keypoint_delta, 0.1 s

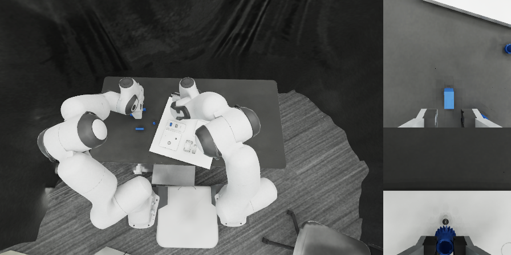R -33 1117 504, 0 100 1, 96 0 -29, 15. L -329 1113 500, 0 100 0, 1 0 -100, 22. Camera 1177, -1 95 31, 100 1 0

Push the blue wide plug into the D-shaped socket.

R502501504513500496485500505 L501507500501501496501501505
